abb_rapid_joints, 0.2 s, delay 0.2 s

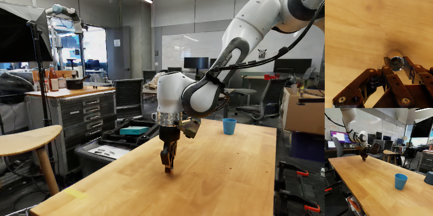R joints 8 32 12 -112 -11 144 15, 579 213 28, 0 0 -100, -22 97 0, 28. Camera 251 817 400, 50 -84 -21, -86 -51 0
MoveAbsJ [8.3,32.4,12.0,-111.9,-10.9,143.9,14.5], vmax, fine, tool0;
g_MoveTo 27.7;

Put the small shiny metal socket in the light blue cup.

MoveAbsJ [4.8,25.7,12.9,-115.5,-8.8,140.5,10.5], vmax, fine, tool0;
g_MoveTo 0.4;
